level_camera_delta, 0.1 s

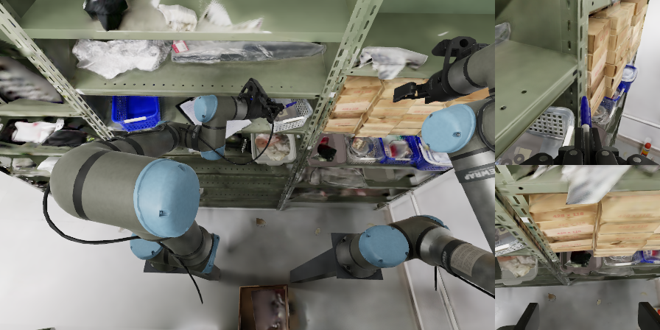R 471 524 498, 1 88 48, 100 2 -5, 88. L 113 663 596, 80 43 41, 44 3 -90, 8. Camera 1442, 0 88 48, 100 1 0

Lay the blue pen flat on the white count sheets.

L496503494500500500492
